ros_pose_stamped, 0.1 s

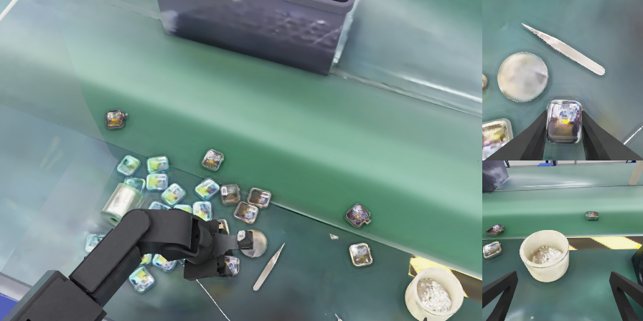R 442 -227 96, 93 1 -38, 0 -100 -3, 99. L 440 175 13, 18 -46 -87, -93 -37 0, 36. Camera 108 7 1054, 46 19 -87, 39 -92 0
right_pose: {position: {x: 0.4417, y: -0.2271, z: 0.0961}, orientation: {x: -0.830, y: 0.009, z: -0.557, w: 0.010}}
right_gripper: {position: 0.0989}
left_pose: {position: {x: 0.4398, y: 0.1752, z: 0.0135}, orientation: {x: 0.798, y: -0.544, z: 0.213, w: 0.144}}
left_gripper: {position: 0.0357}

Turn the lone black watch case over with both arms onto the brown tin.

right_gripper: {position: 0.0803}
left_pose: {position: {x: 0.4393, y: 0.1767, z: 0.0286}, orientation: {x: 0.800, y: -0.541, z: 0.215, w: 0.144}}
left_gripper: {position: 0.0251}
